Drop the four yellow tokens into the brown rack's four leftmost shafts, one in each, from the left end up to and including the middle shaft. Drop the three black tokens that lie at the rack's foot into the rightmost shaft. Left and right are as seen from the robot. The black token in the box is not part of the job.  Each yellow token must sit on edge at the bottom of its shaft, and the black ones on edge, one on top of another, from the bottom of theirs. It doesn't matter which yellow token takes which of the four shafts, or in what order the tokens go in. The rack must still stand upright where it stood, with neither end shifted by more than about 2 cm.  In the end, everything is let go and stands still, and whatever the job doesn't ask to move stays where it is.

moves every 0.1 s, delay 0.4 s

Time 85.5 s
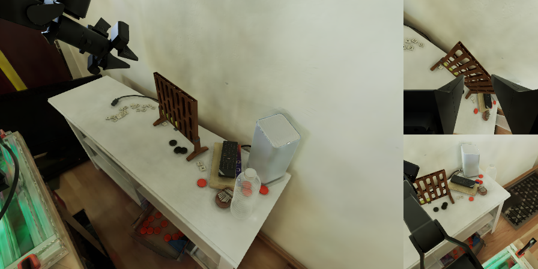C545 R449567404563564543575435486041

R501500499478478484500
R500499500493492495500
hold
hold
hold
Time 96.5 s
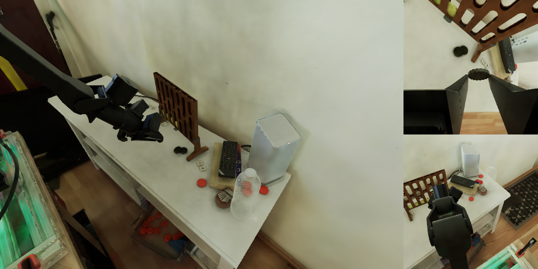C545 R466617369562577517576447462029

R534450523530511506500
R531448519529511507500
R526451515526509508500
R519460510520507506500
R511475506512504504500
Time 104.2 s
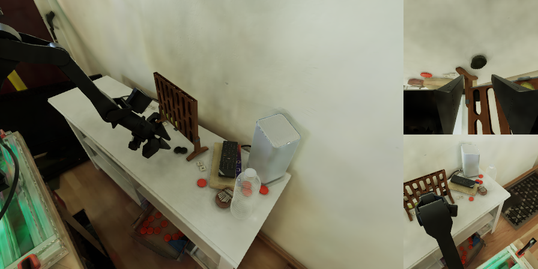C545 R471637382566574507489500599042

hold
hold
hold
hold
R505502502
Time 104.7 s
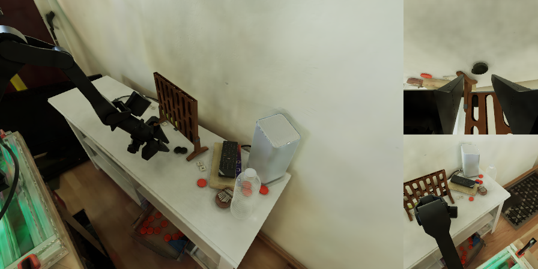C545 R470640381567574506486505599042

R508503504
R507503503
R507503503
R507503504
R507503503
R504503502
R504503502
R504503502
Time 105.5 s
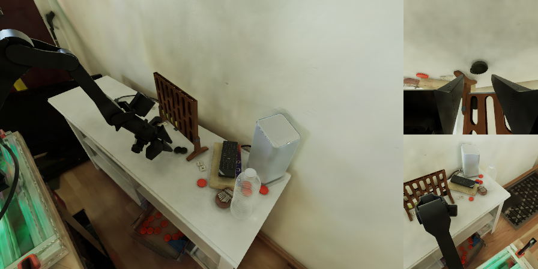C545 R473641382567574506486505599042

R504503502
R504503502
R504502502
R503503501500500499500
R502504502
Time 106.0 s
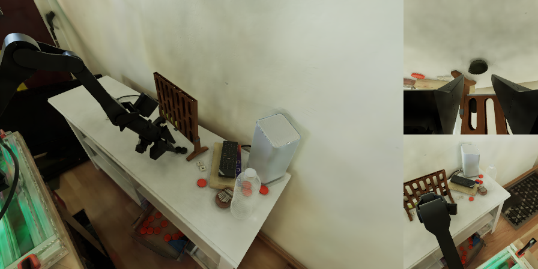C545 R476642383567574506486505599042

R502504501
R502504501
R503503501
R502504501
R501504501
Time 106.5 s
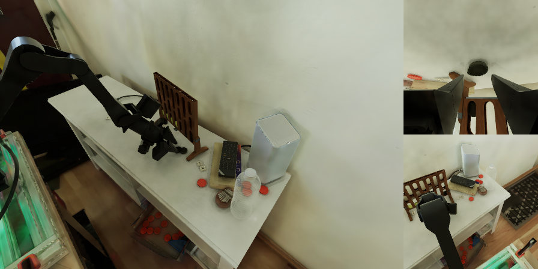C545 R478644384567574506486505599042

R500504500
R500504501
R501502501
R500502500
hold
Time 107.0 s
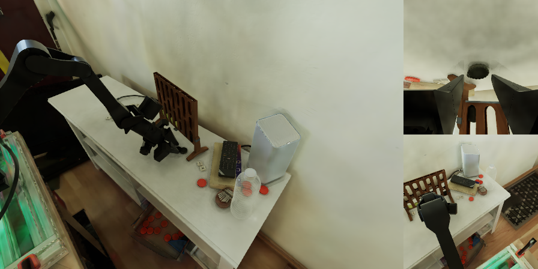C545 R479646384567574505487505599042

hold
hold
hold
hold
R500501500
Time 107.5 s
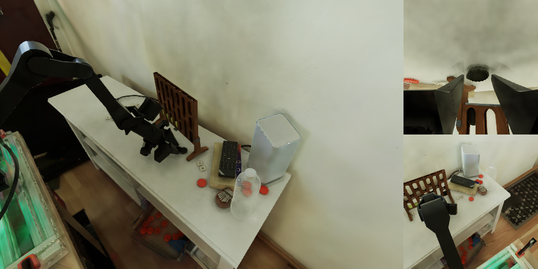C545 R479647384568574505487505599042

R499502500
R500501500500500500483
R500500500500501500483
R499501500500500500494
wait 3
R499496498500500500506
R498489498
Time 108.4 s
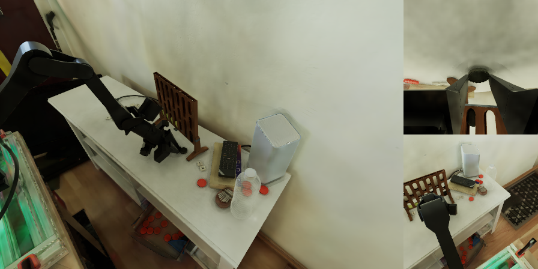C545 R478647384568573505487505599029

R499491499
R500497500
hold
hold
R498494497
